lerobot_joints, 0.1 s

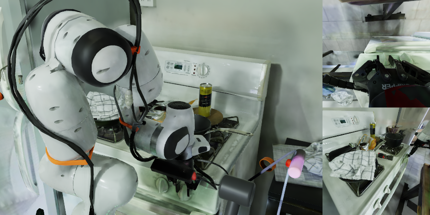R joints 3 -17 -30 -170 -19 162 -5, 334 -119 -39, 13 -1 -99, 7 100 -1, 40. Camera -484 -442 656, 82 41 -40, 44 -90 -1
{"j1.pos": 3.5, "j2.pos": -17.5, "j3.pos": -30.0, "j4.pos": -169.9, "j5.pos": -19.2, "j6.pos": 162.0, "j7.pos": -5.0, "grip.pos": 46}

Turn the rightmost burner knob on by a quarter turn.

{"j1.pos": 4.7, "j2.pos": -15.5, "j3.pos": -30.9, "j4.pos": -171.5, "j5.pos": -18.8, "j6.pos": 166.7, "j7.pos": -5.5, "grip.pos": 45}
